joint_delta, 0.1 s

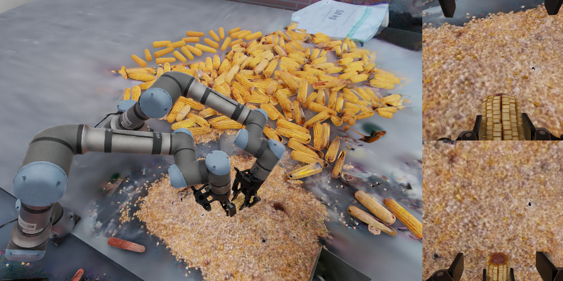R joints -56 -121 -75 -70 92 154, 660 -12 174, 4 7 -100, -86 50 1, 87. L joints -88 -136 -62 -92 61 -234, 704 68 94, -28 -50 -82, -87 49 0, 50. Camera 833 -496 1114, -28 62 -73, 91 41 0

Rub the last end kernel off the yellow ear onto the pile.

R503507495502494502499 L500500500500500500460
